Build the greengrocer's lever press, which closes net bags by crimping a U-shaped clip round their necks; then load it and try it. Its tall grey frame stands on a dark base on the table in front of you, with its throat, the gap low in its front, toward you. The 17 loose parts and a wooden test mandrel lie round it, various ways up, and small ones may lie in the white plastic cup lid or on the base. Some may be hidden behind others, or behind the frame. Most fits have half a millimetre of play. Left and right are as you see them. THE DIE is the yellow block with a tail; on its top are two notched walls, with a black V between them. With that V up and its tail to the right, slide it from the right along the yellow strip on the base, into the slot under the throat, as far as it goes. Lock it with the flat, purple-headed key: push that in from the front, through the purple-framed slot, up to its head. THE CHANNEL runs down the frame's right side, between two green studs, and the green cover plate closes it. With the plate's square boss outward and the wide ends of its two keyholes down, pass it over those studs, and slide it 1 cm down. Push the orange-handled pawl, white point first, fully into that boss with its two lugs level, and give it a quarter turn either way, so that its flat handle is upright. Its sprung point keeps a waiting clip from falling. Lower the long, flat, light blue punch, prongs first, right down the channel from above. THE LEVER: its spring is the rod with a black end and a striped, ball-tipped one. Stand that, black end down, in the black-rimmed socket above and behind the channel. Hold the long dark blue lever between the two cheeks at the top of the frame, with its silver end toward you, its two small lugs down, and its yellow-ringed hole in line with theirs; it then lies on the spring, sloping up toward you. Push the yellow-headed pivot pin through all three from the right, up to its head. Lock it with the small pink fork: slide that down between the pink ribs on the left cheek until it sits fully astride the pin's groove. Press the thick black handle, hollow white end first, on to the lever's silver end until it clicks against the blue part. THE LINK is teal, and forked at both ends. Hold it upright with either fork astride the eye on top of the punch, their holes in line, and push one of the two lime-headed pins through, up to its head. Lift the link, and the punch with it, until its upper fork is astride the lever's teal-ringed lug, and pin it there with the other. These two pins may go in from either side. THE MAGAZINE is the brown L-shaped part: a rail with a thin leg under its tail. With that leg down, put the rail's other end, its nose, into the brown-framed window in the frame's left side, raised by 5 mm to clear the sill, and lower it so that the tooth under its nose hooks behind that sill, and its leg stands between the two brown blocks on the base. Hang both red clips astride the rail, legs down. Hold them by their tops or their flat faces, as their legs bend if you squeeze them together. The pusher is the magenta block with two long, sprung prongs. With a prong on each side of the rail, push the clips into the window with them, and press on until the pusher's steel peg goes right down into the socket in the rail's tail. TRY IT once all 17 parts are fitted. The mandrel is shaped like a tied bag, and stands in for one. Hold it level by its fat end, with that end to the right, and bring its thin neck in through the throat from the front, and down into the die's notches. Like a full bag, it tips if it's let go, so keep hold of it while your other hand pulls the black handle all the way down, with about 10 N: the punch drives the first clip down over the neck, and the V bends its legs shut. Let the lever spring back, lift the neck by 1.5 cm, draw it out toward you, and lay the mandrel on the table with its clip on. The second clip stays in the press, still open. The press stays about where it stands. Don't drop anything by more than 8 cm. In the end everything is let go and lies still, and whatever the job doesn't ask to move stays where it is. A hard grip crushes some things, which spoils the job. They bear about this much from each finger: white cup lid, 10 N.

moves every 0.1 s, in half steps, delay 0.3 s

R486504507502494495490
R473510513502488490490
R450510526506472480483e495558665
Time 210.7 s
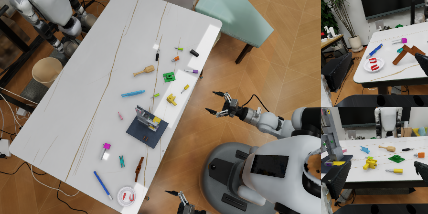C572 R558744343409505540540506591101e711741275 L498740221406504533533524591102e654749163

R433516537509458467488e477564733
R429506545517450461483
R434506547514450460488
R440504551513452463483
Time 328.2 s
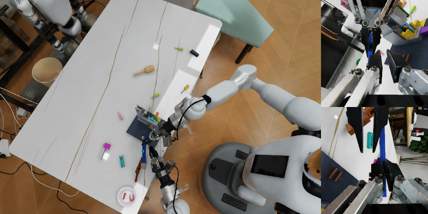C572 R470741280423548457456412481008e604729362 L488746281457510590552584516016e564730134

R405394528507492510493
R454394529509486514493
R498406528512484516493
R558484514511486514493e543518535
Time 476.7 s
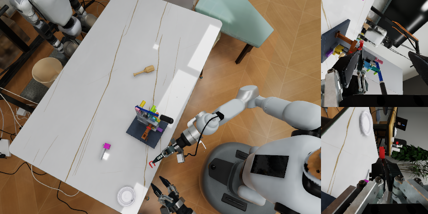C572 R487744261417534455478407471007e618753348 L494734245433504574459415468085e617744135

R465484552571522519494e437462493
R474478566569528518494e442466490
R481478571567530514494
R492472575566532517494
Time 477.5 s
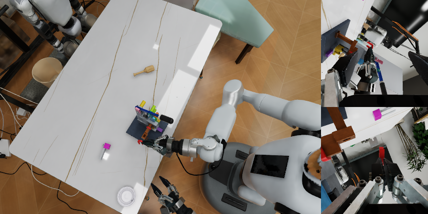C572 R477734291406517530466475409007e597743343 L494734245433504574459415468085e617744135

R531550527523522502494
R515538517512512501494
R504536505e535538472
R500516500e528532475
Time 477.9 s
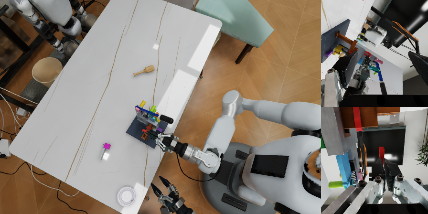C572 R482734299412499548452495412007e600751336 L494734245433504574459415468085e617744135

R503514501
hold
hold
hold
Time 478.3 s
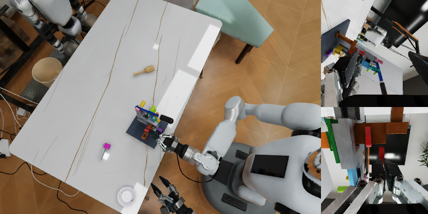C572 R483738299413499549451497413007e604756332 L494734245433504574459415468085e617744135

R499500503
R499504503
R501506502502500499494e525524479
R502508504e534530473
R502514504
R500508504499500498494
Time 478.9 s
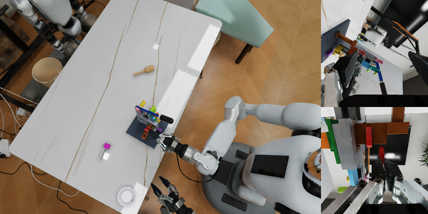C572 R483739300413498549451498413007e606758330 L494734245433504574459415468085e617744135

R499504503e515514484
R502506504e520516482
R503510501498500496494
R501506502
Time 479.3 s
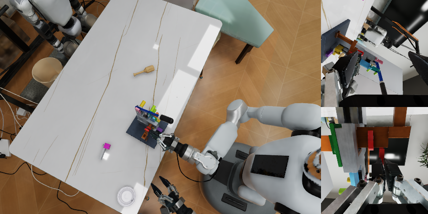C572 R483740300413499549451499413007e609761328 L494734245433504574459415468085e617744135

R500508500
R500514500
R500518500
R500518500e512508492
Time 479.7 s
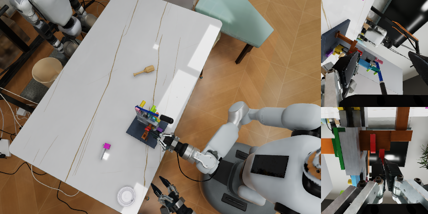C572 R483741301413501549451499413007e612763326 L494734245433504574459415468085e617744135

R501518502e512508492
R501518502
R500514500
R500514500
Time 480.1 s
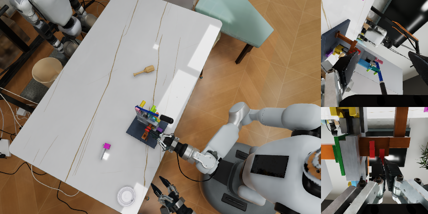C572 R483744300413500549451499413007e613763326 L494734245433504574459415468085e617744135

R500514500
R500514500
R500514500
R500514500
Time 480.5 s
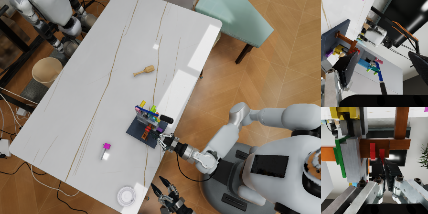C572 R483744301413499549451498413007e614764325 L494734245433504574459415468085e617744135

R500514500
R500514500
R500514500
R500514500
R500514500501500497514
R500514500501500497508
R500514500501500497505
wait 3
R516498492 L486506509495502503493
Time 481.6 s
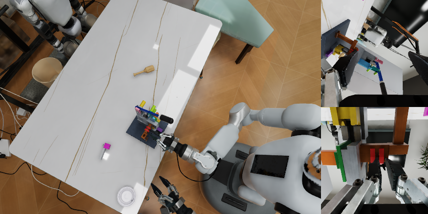C572 R483746300413501549451499413015e614764325 L494734245433504574459415468085e617744135

R533498482 L474514519487502506493
R562500477482492500500 L448528536467504514488e422536522
R581504479463486498500 L433538550449508522492e385534524
R578494533444478498514 L427528551442508528488
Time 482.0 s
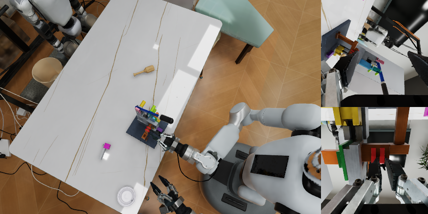C572 R486747299413501549451499413015e618765327 L491736247433506574461412472079e610745135

R570486582431470500514e652486594 L433530550436510529491
R569466620435476503524e666460609 L439526549434510529487
R569460611440478504517 L440526546434510529491
R567454607449482505525 L445524547434510529487e381486548
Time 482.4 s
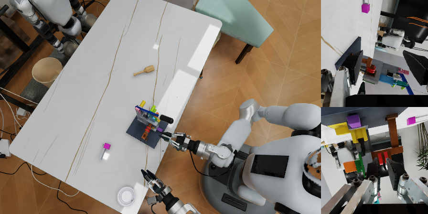C572 R502751308406522527466463414028e641761340 L477744259435529571481404521064e583745138

R567460603456484501517 L446524544434510529491e394498566
R566460595458482500525 L447522547436510529495
R566466597458484500517 L447524546434510529500
R570472595459484498525e618384510 L444526545433510528500
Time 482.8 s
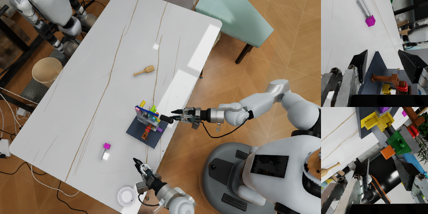C572 R516744327404528502479431431057e672743358 L465750267431546556503425566050e558740147

R576480594458484496517e599432475 L441530544435510527500
R572482585465488497511 L437532539438510528500
R566488577472494498500 L435538536439508525500e451496588
R546492553482498500500 L436540529451506519500e462496574
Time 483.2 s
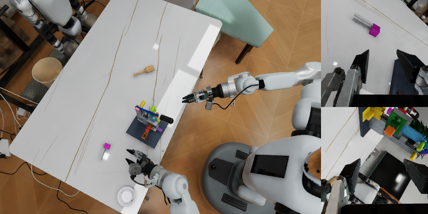C572 R529738341405526481486414451082e692725362 L455754275425553539520461590050e543740162

R530496539491500500500e521480492 L440540522463504516500
R514498515e512468507 L451532508479502508500
R505502506 L471524509
L484510503
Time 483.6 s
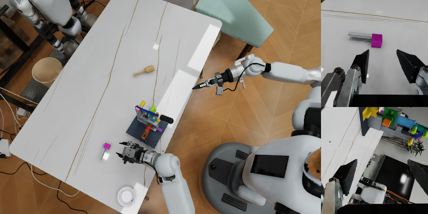C572 R539735352406524474487408464085e701722357 L442761281418551524528500596050e534738176

L495506504
L503502505
L502500504
L502500504
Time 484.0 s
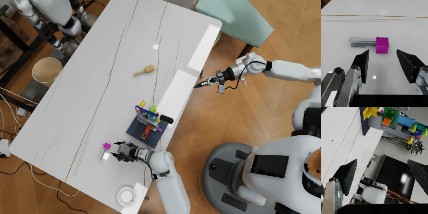C572 R540736352407524474486408464085e702719358 L438764281418552523528503596050e533737179

L502500504
L502500504
L502500504
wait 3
L488512503503502501500
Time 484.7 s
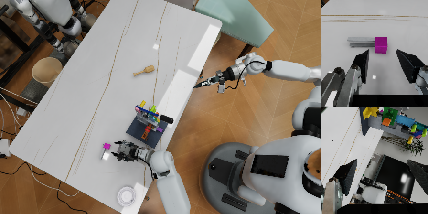C572 R540736352407524474486408464085e702719357 L438764282418552524529502596050e533737179

L473522504504504505500
L466530499
L466532499
L472522502
L477512502
L486508498500500500460
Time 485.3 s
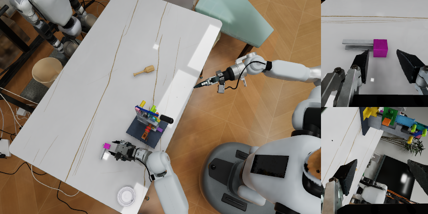C572 R540736352407524474486408464085e702719357 L433769283417550526530501595050e532737180

L495502498500500500460
L499500498500500500463
L498500496500500500475
L498500496498500501475
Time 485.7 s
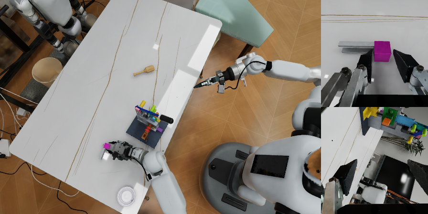C572 R540736352407524474486408464085e702719357 L430770284417550526531501595027e532737181

L498500496498500501475
L498500496
hold
hold
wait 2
